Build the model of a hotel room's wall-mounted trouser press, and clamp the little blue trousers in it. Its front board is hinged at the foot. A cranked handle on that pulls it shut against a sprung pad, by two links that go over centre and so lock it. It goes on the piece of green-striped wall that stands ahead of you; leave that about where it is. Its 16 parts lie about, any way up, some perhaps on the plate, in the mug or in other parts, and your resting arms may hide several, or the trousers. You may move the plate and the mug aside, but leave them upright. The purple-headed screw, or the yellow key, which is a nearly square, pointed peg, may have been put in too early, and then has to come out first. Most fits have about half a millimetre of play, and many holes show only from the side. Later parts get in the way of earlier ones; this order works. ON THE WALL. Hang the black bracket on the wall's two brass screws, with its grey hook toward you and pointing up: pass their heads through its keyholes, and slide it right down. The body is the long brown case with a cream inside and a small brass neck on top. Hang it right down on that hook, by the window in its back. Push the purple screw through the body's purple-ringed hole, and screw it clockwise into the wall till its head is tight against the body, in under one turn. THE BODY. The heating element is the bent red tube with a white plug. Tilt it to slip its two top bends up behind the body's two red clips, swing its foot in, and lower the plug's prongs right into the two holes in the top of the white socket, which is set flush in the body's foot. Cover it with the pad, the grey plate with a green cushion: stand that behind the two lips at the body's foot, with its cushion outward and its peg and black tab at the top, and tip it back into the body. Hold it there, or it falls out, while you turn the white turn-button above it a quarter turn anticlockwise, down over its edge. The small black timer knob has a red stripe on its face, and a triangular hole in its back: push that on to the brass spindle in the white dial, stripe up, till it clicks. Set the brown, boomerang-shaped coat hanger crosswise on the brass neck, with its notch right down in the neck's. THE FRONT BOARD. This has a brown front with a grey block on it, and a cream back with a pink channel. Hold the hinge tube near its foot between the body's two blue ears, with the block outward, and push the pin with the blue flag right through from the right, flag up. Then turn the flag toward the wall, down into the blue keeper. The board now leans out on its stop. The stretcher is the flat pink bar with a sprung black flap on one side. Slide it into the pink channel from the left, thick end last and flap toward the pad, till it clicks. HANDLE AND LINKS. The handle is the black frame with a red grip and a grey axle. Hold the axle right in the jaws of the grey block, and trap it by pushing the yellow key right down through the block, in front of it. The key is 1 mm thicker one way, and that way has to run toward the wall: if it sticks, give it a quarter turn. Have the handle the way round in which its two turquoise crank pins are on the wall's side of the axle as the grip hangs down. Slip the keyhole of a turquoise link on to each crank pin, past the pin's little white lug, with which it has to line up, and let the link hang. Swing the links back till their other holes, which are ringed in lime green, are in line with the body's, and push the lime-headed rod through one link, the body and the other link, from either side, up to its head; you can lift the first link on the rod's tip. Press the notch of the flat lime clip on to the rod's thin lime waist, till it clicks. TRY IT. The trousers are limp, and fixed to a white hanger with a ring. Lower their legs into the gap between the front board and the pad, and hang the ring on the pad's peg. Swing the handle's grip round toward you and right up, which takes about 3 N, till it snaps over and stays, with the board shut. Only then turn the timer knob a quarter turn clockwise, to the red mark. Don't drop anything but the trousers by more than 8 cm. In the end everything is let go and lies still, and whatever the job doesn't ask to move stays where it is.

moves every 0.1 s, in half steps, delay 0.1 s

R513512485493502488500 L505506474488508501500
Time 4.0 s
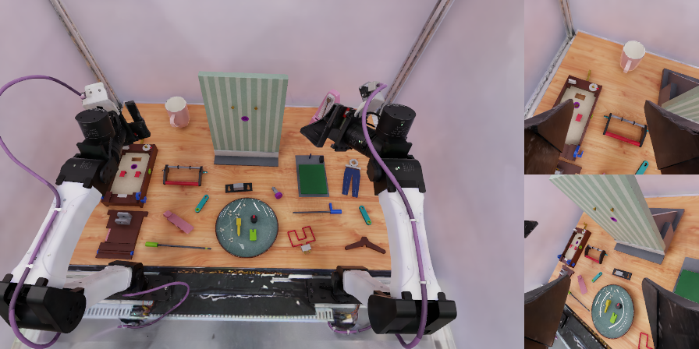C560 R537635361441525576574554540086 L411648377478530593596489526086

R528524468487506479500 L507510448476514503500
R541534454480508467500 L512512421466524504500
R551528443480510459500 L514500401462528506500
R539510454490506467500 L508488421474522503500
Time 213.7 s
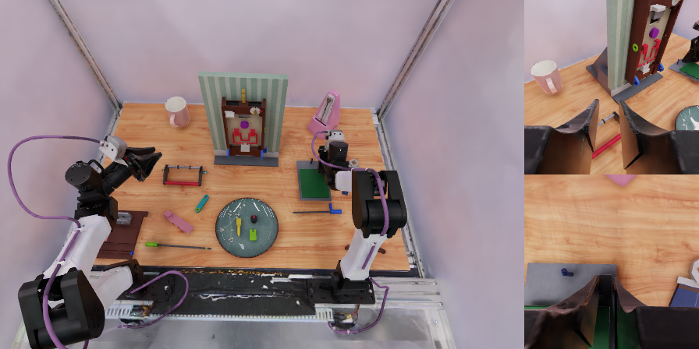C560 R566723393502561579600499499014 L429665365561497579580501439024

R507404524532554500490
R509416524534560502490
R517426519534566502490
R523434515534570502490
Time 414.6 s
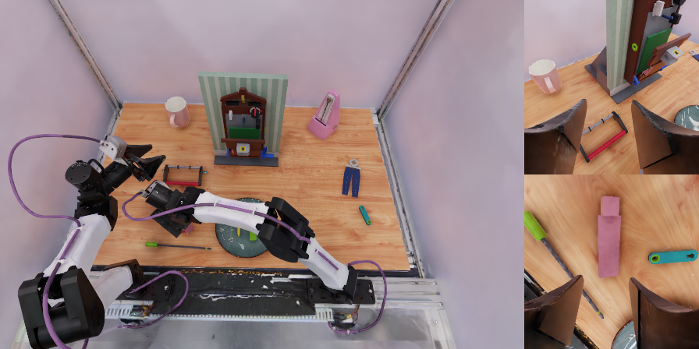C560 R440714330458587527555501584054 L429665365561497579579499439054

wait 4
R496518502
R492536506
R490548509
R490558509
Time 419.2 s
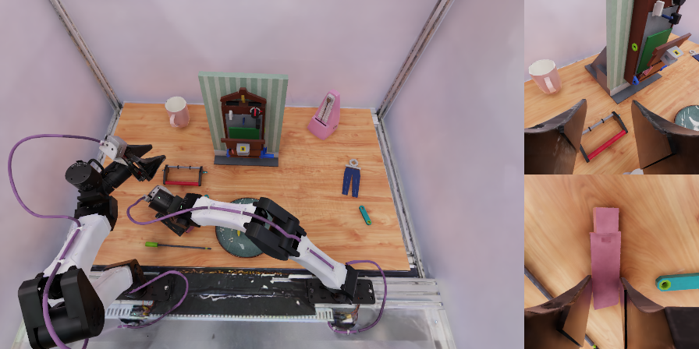C560 R437727333458586528555500584031 L429665365561497579579499439054

R500498498500500500470
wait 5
R500476498
R500454498
R502434500
R500414500
R494396504
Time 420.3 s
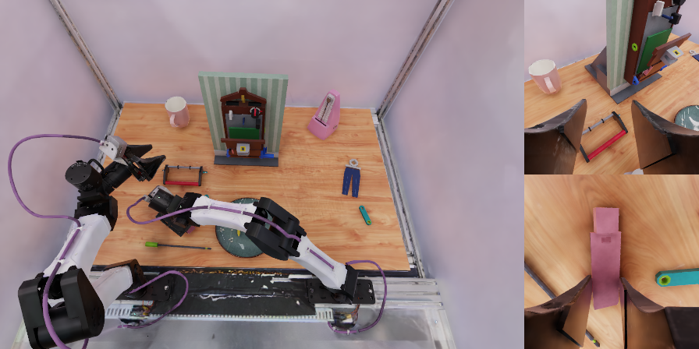C560 R439726332461588526555500584031 L429665365561497579579499439054

R486382507502502508490
R484396507505502510490
R486416507505500510490
R492444504504500508490
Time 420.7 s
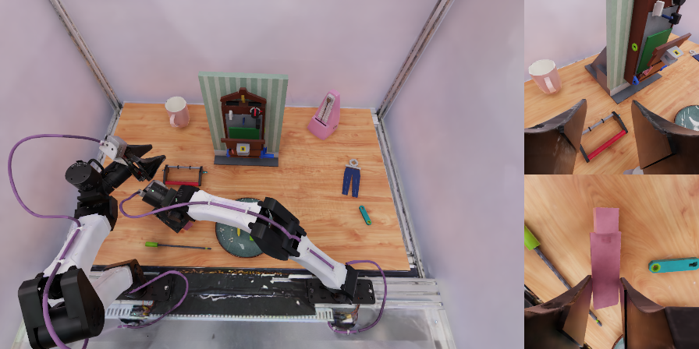C560 R438717332461589526555500584031 L429665365561497579579499439054

R494456504504502508490
R488454507505502510490
R486454507505502512490
R486454509505502512490
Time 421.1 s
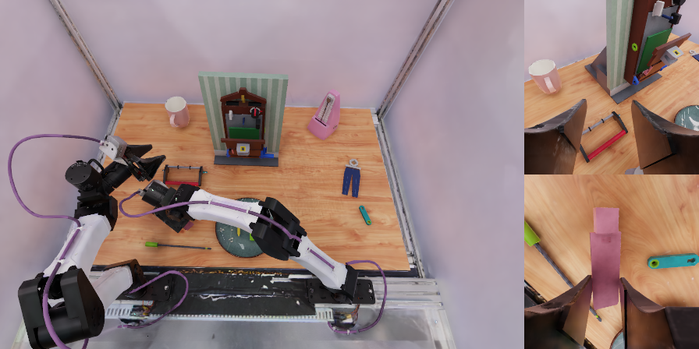C560 R439716332463589525555500584031 L429665365561497579579499439054

R486458507505500512490
R486468507504500508490
R490486505
R494502502
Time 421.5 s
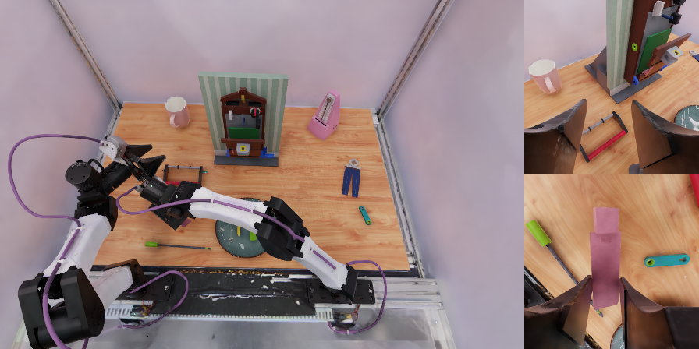C560 R437710332458587527555501584031 L429665365561497579579499439054

R500514502
R500514502 L500504500
R500514502 L500504500
R500514502
R500514502
R500514502
R500514502
R500514502
R500512502
R500512502
R500512502
R502512500
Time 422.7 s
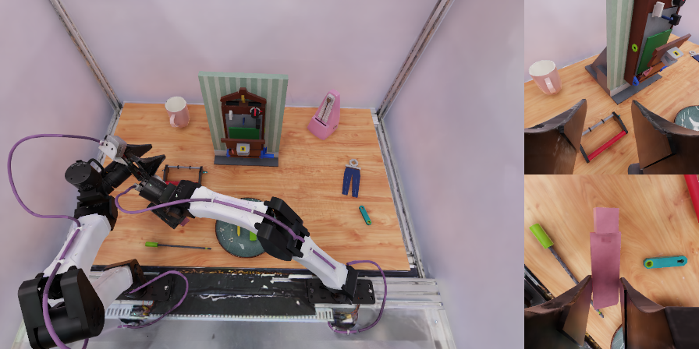C560 R437709333457586527555501584031 L429665365561497579579500439054

R504508500
R504504498
hold
hold
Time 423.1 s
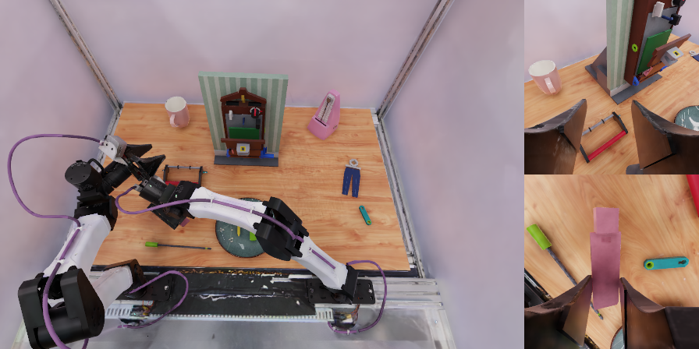C560 R437711333458587527555500584031 L429665365561497579579500439054

R525502481 L500504500500500500472
R546502463 L500504500500500500472
R567500450 L500502500500500500479
R567470446500500506490
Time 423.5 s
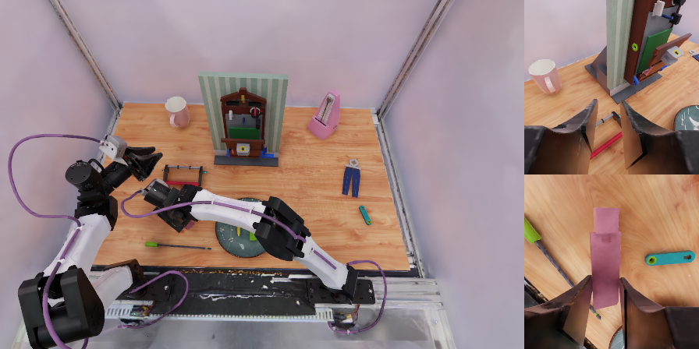C560 R442717331463589526555499583031 L429665365561497579579499439027

R553436451509498518490
R552428455513496519490
R560430471521492517490
R567434486529490514490
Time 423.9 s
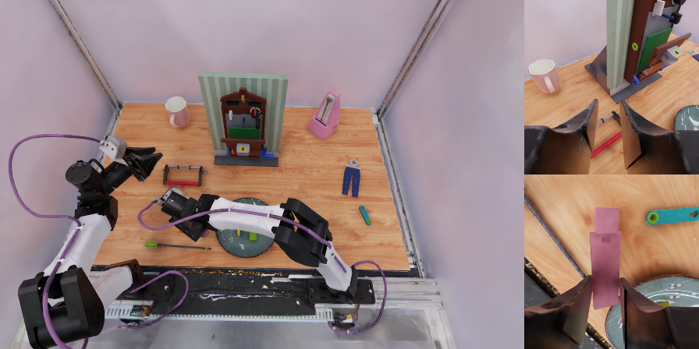C560 R454714324462589527555498584031 L429665365561497579579499439026

R570438496533488510490
R567432512539484510490 L518496495492506502500
R561426523543482510490 L535492490482514503500
R550436525539482508490 L539490488478516503500
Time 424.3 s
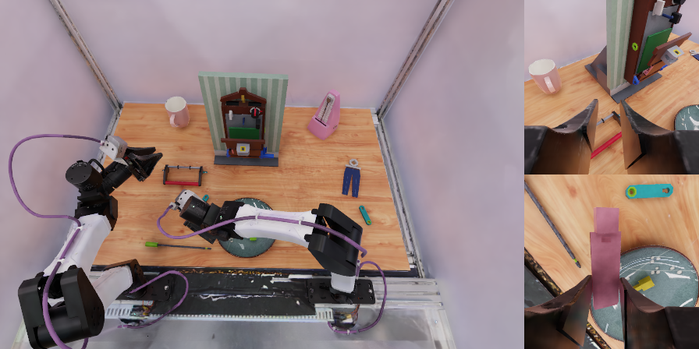C560 R466707323458583537551488585031 L430666365562498579579499438026

R550434533542482506490 L545476483472520504500
R553434543544482503490 L549476477466522504500
R546446537538484502490 L543484478468520502500
R547440543540484504490 L547488473464522502500
